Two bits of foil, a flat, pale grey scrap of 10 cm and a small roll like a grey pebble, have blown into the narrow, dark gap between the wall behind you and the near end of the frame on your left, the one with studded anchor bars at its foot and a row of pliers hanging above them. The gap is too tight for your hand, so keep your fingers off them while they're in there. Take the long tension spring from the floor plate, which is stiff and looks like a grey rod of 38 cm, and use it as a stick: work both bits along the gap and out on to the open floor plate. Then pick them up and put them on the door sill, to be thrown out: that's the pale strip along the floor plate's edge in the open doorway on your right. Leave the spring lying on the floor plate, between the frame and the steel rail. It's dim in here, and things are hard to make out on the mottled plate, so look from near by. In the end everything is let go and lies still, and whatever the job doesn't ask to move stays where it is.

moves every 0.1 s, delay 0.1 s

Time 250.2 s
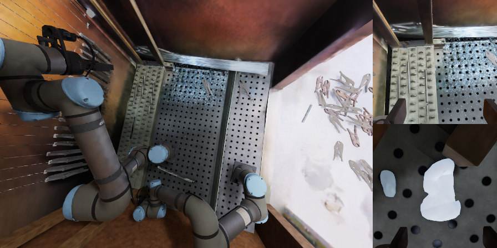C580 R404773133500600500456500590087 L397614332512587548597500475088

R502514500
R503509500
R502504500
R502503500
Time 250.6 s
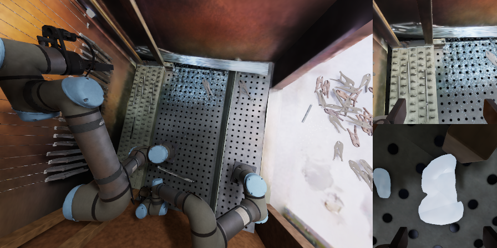C580 R405777134500600500457500590087 L397614332512587548597500475088

R501503500
R501503500
R501503500
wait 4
R496505497
R491510495
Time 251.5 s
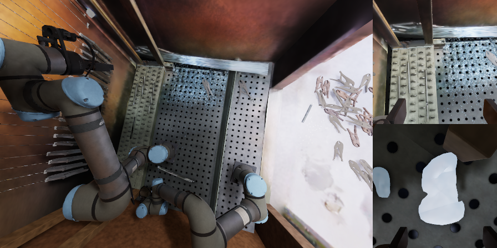C580 R405778134501600500457500590087 L397614332512587548597500475088

R484518492
R480522490
R483523491
R488522493
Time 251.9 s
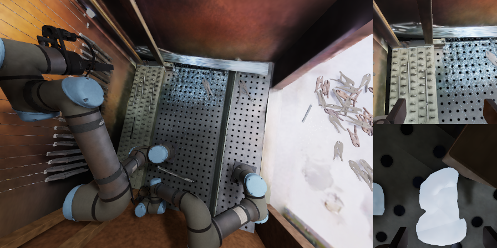C580 R400784131501600500457500590087 L397614332512587548597500475088

R496517496
R497514497
R500506498
R500503499
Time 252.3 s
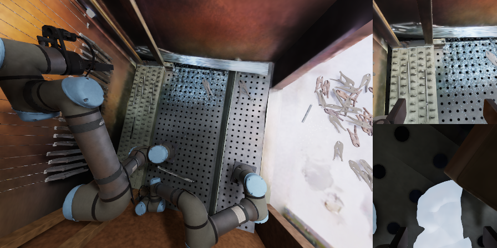C580 R398790130501600500457500590087 L397614332512587548597500475088

hold
hold
R500497499500500501460
R500494499500500501460
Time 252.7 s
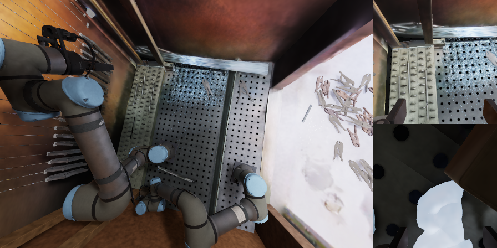C580 R398791130501600500457500590086 L397614332512587548597500475088

R500493499500500501460
R499493499500500500460
R500496499500500500460
R501498500500500499460
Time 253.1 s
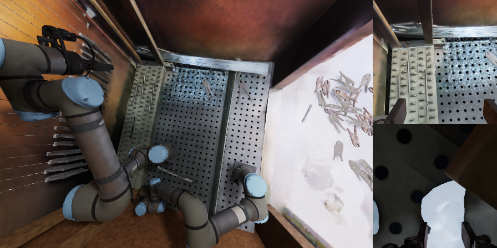C580 R397789130500600500457500590044 L397614332512587548597500475088

R501500500500500500471
R502502500500500499485
R502503500
R503502500
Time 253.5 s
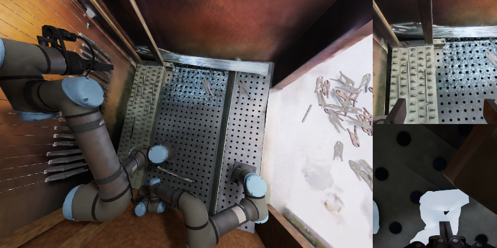C580 R397788130499600500457500590000 L397614332512587548597500475088

R502502500
R502502500
R502502500
R502502500
R502493500500500499540
R502484500500500499540
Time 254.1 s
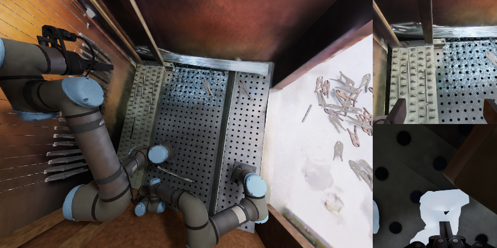C580 R397788130500600500457500590001 L397614332512587548597500475088

R502467500500500500540
R499455499500500501540
R500448499500500500540
R500448499500500500540
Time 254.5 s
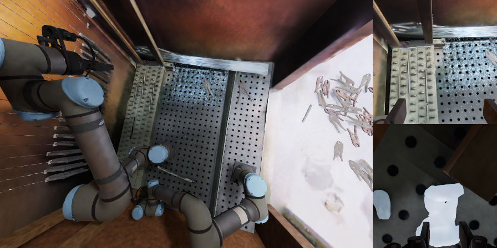C580 R398777130500600500457500590044 L397614332512587548597500475088

R499456500500500500537
R499466500500500501525
R499482500500500500512
R499491500
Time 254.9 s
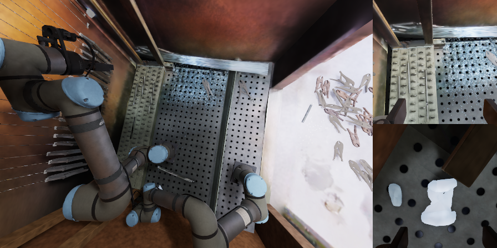C580 R398763130501600500457500590087 L397614332512587548597500475088

R500498500
hold
hold
R503502501500502501500
R507505502500505501500
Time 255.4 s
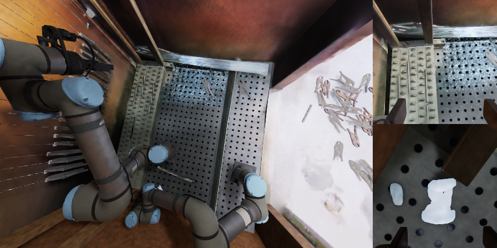C580 R398762130501600500457500590087 L397614332512587548597500475088

R516514505500509500500
R521521507500512500500
R520530508500511500500
R514533506500509500500
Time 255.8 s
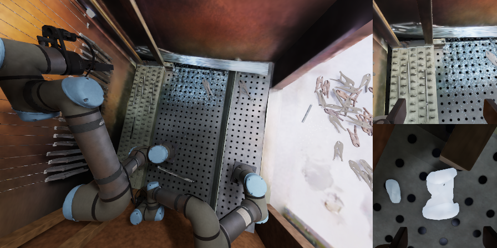C580 R402767131501600500466500594087 L397614332512587548597500475088

R506528503500504500500
R504524501
R501512501
R502507501
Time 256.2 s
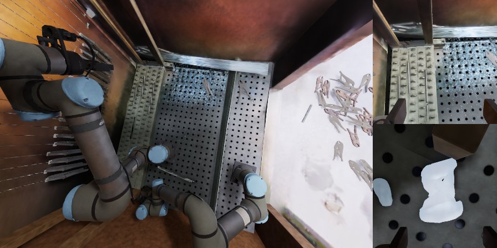C580 R406776132500600500473500596087 L397614332512587548597500475088

R501502501
hold
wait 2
R495505498500500500494
R489510496500499500494
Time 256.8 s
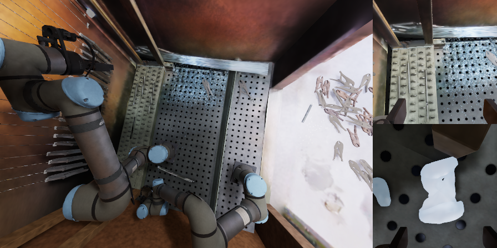C580 R406778133500600500473500596087 L397614332512587548597500475088

R481517492500497500495
R477521490500496500500
R481523491500497500500
R487523494
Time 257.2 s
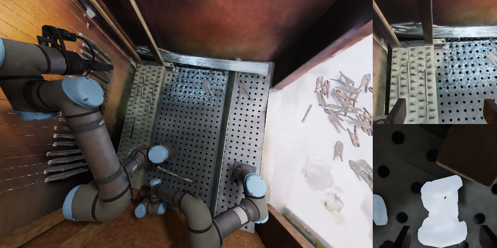C580 R399784130500600500470500595081 L397614332512587548597500475088

R495519497
R497516498
R500509499
R500504499
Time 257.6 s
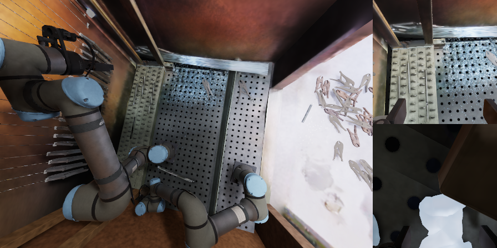C580 R397790129500600500469500595081 L397614332512587548597500475088

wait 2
R500501499
R500502499
R500503500
R500503500
R500503500
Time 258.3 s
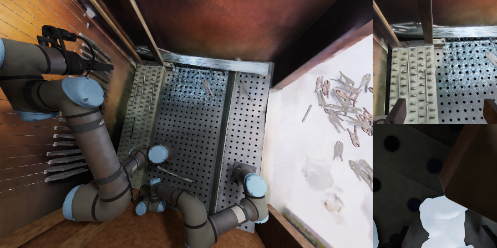C580 R397791129500600500469500595081 L397614332512587548597500475088

R500503500
R500503500
R500503500
R500503500
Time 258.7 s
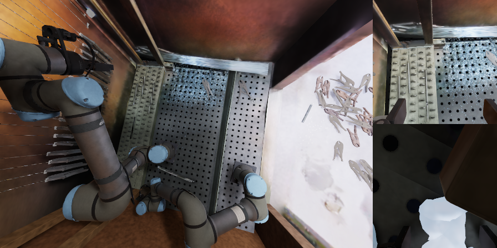C580 R397792129500600500469500595081 L397614332512587548597500475088

R500503500
R500503500
R500503500
R500500500
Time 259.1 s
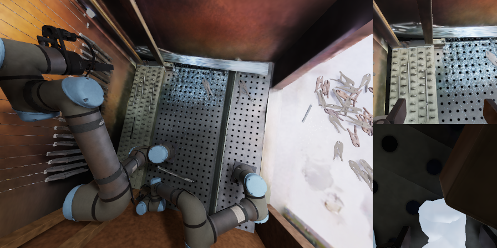C580 R397793129500600500469500595081 L397614332512587548597500475088

hold
R501499500
hold
R500497500
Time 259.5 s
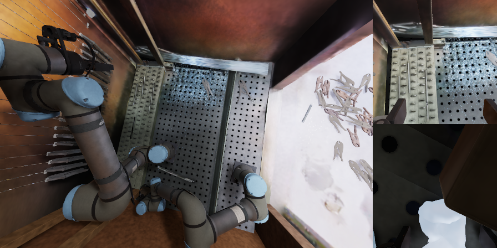C580 R397793129500600500469500595081 L397614332512587548597500475088

R500495500
R500495500
R499496500
hold
hold
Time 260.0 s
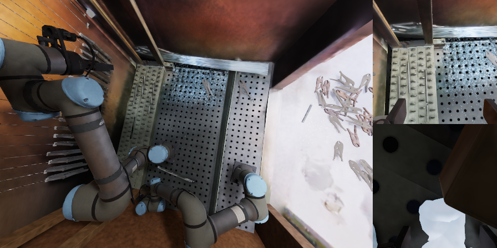C580 R397792129500600500469500595081 L397614332512587548597500475088

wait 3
R500496500500500501471
R500494500500500501471
R500496500500500500473
R501499500500500500488
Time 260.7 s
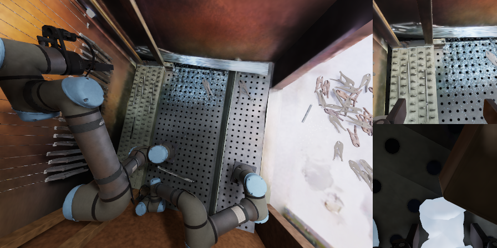C580 R396790129499600500469500595058 L397614332512587548597500475088

R502502500
R502503500
R502502500
R502502500
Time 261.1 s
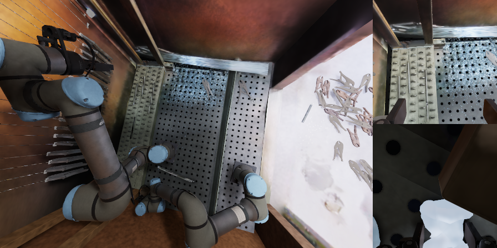C580 R396790129499600500469500595052 L397614332512587548597500475088

R502502500
R501502500
R501502500
R501501500500500499460
R501500500500500499460
R501500500500500499460
R502500500500500500460
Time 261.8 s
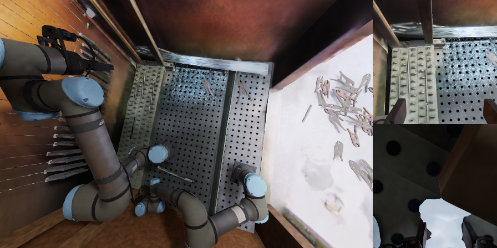C580 R396789129499600500469500595046 L397614332512587548597500475088

R502500500500500500465
R503501500500500499483
R504500501500500499494
R503500501
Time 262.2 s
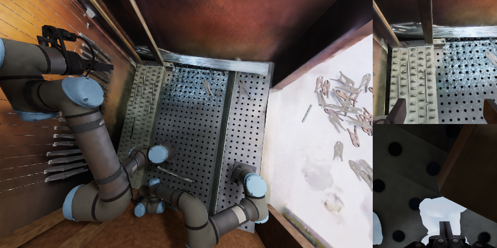C580 R396788129499600500469500595000 L397614332512587548597500475088

R501499501
hold
hold
R499499501500500500540
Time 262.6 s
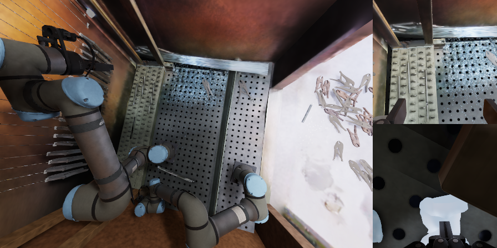C580 R397788129500600500469500595000 L397614332512587548597500475088

R499499501500500500540
R499499501500500500540
R500500501500500500540
R500500500500500500539
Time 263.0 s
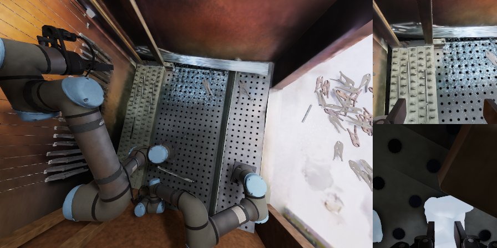C580 R397788129500600500469500595032 L397614332512587548597500475088

R500500500500500500527
R500500500500500500515
hold
hold
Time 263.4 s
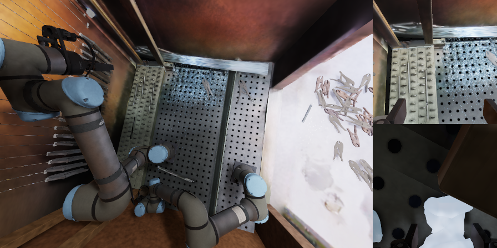C580 R397788129500600500469500595065 L397614332512587548597500475088

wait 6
R500501500
R500502500
R500503499
R501503499
R501504499
R501504499
R501505499
R501505499
R501505499
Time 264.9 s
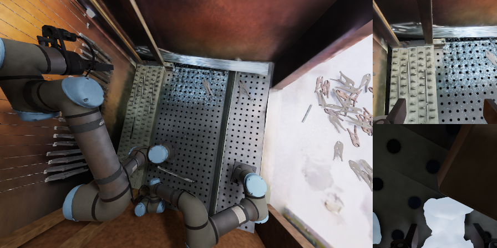C580 R397788129500600500469500595065 L397614332512587548597500475088

R500505499
R501505499
R501505499
R501505499
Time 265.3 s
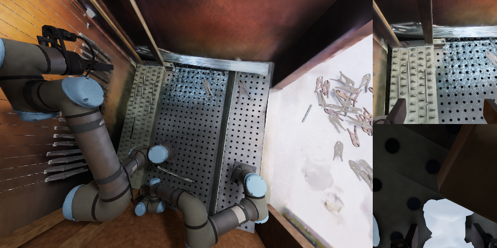C580 R396789129500600500469500595065 L397614332512587548597500475088

R501505499
R501505499
R501503499
R501503499
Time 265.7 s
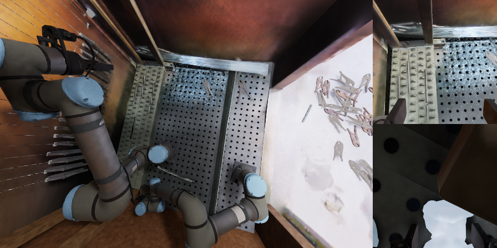C580 R396790129500600500469500595065 L397614332512587548597500475088

R501502499
R501502499
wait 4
R500501501500500500460
R500501501500500500460
R500499501500500500460
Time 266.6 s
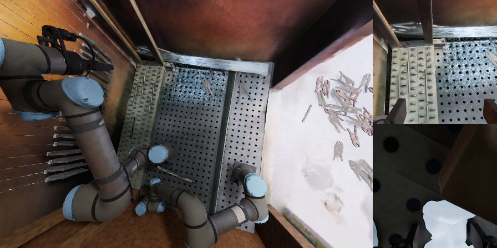C580 R396791129500600500469500595059 L397614332512587548597500475088

R503497502499500500460
R503499502499500500460
R503499502499500500460
R502500501500500499460
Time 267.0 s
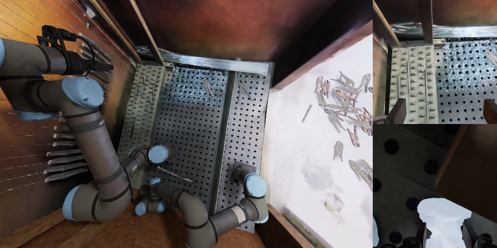C580 R396789130499600500469500595043 L397614332512587548597500475088

R503501500500500499460
R504501500500500499466
R503501501500500499475
R503499501500500499481
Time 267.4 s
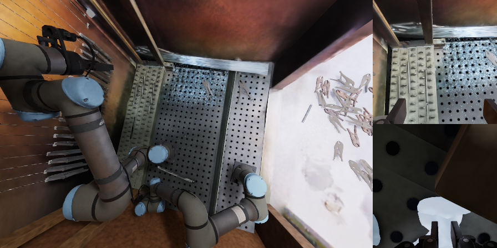C580 R396788130499600500469500595012 L397614332512587548597500475088

R503500501500500499493
R503500501
R502500501
hold
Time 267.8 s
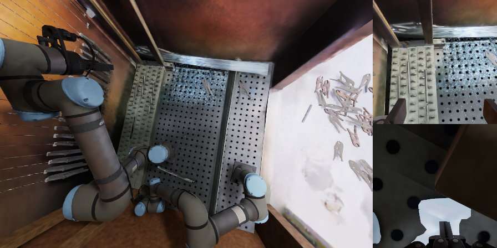C580 R396788130499600500469500595000 L397614332512587548597500475088

hold
R502494501500500500540
R503487501500500500540
R510480500500503505540
R515475500499505511540
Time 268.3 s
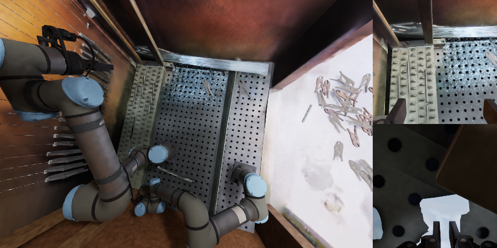C580 R397786130499600500470500595020 L397614332512587548597500475088

R522481499497509518540
R522488500496510522540
R524496500496511523537
R524496500497511523524
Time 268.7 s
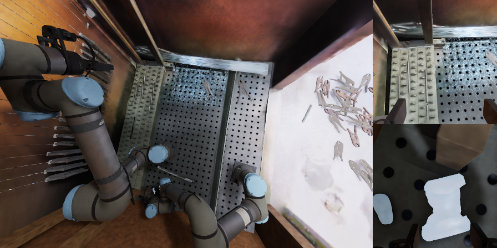C580 R405781130478597497480498598069 L397614332512587548597500475088

R524496500497511522512
R523496500497511522500
R519496500497509519500
R517499500498507515500
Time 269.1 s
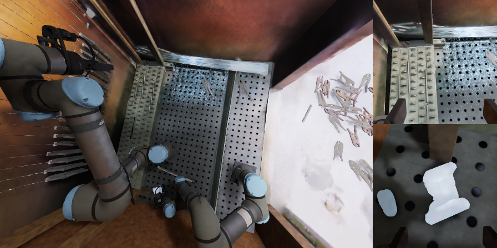C580 R413780130451587499494498600087 L397614332512587548597500475088

R509500501499504508500
R504500501500502503500
hold
hold
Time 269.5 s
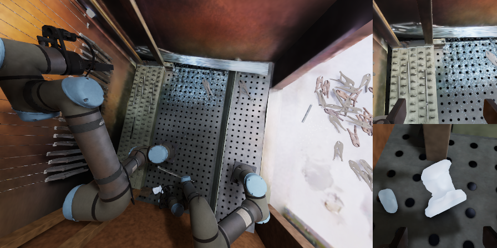C580 R416780130443582500499499600087 L397614332512587548597500475088

hold
hold
R498498499498504498465
R496497499496509496465
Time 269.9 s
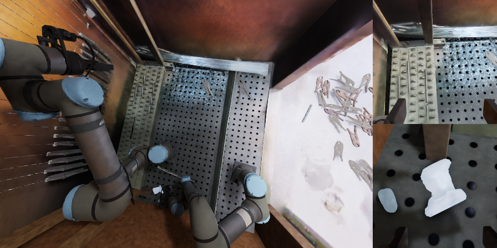C580 R416780130443582500500500600086 L397614332512587548597500475088

R494496498493516493467
R492495498491520491483
R491494497490523490500
R490494497490524490500
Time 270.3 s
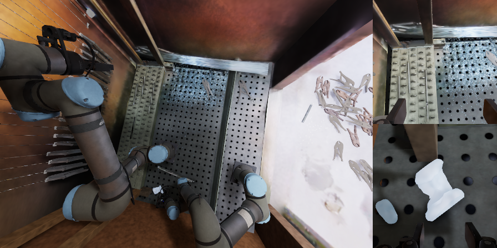C580 R414779129452587503519507598052 L397614332512587548597500475088

R491495497490524490500
R491495498490523490500
R491496498490523489500
R491497499490523489500
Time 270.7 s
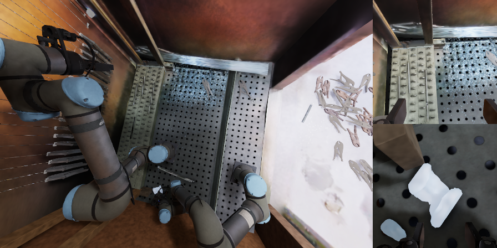C580 R412778128463593505545514588052 L397614332512587548597500475088

R491499499490524489500
R492501500490523490500
R492503501490524490500
R492505501490523489500
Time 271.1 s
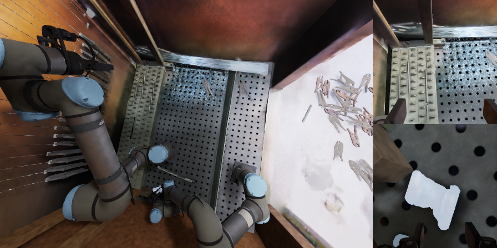C580 R408777127478598501573516567052 L397614332512587548597500475088

R493506501492520490500
R494506501493517492500
R498504501496509496500
R499502501498504498500
